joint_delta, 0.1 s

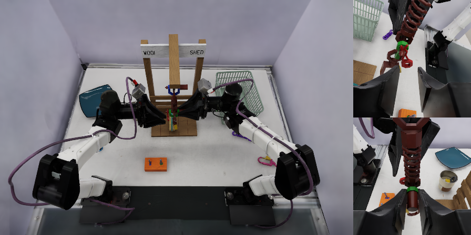R joints 25 80 54 25 -67 -1, 259 -10 292, -4 100 -1, 100 4 -1, 16. L joints -17 73 41 32 70 -25, 240 61 269, 6 -100 1, -91 -5 42, 28. Camera -165 14 956, 51 -1 -86, 0 -100 1

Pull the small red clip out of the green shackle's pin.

R500500500500500500484 L475513506496465502499
